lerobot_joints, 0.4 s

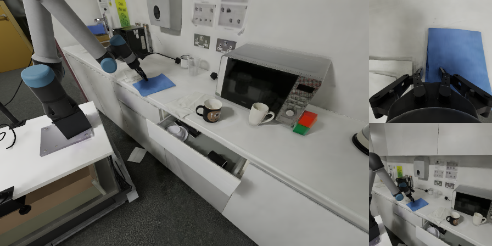R joints -204 -70 135 -180 -86 -10, 520 -64 29, 40 -10 -91, -23 -97 1, 47. Camera -41 -941 509, 55 48 -68, 66 -75 0
{"j1.pos": -203.9, "j2.pos": -70.1, "j3.pos": 135.4, "j4.pos": -179.6, "j5.pos": -85.8, "j6.pos": -9.8, "grip.pos": 55}

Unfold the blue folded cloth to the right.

{"j1.pos": -203.9, "j2.pos": -70.3, "j3.pos": 135.3, "j4.pos": -179.6, "j5.pos": -85.8, "j6.pos": -9.8, "grip.pos": 0}
